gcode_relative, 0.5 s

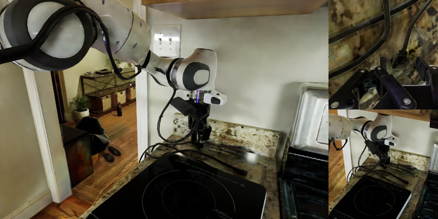R 718 -306 27, -1 1 -100, 75 66 0, 47. Camera 60 -442 386, 87 37 -32, 39 -92 1

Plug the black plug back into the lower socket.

G91 G1 X-0.4 Y-0.2 Z-2.4
